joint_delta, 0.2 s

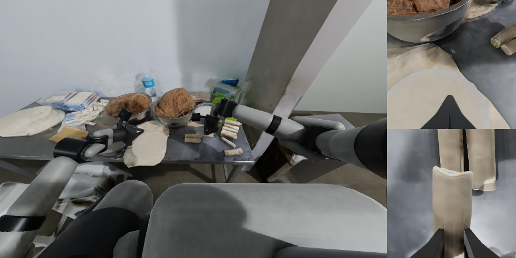R joints -41 28 -54 -108 -14 62 -67, 495 -8 84, 2 27 -96, 100 -10 -1, 15. L joints 47 64 62 -137 58 35 -39, 439 314 158, 69 -50 -53, -59 -81 1, 0. Torso joints 476. Base. Camera 63 61 565, 69 0 -72, 0 -100 0

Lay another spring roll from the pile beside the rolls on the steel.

R498443464529483510505498 B500500500
